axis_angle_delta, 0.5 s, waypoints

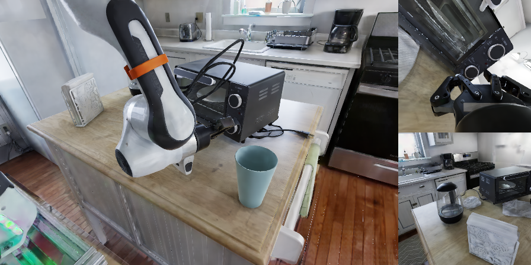R 519 -343 79, 94 -30 -15, -10 -68 72, 62. Camera -9 -562 415, 72 45 -53, 51 -86 -4

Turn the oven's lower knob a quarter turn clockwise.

position: 1.0 -0.4 -0.7; rotation: 0.10 0.99 0.05 0.6; gripper: 2.2
